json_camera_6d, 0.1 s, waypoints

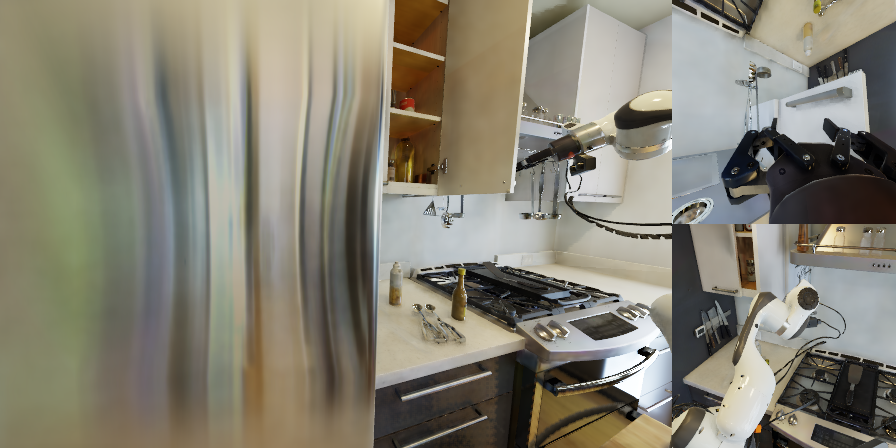R 661 -203 783, -74 36 57, -59 6 -81, 81. Camera 444, 2 -100 -9
{"arm": {"position": [0.661, -0.203, 0.783], "rotation": [0.323, 0.932, -0.166, -0.589, 0.061, -0.806], "gripper": 0.081}}

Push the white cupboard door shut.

{"arm": {"position": [0.647, -0.211, 0.788], "rotation": [0.315, 0.936, -0.160, -0.574, 0.053, -0.817], "gripper": 0.080}}
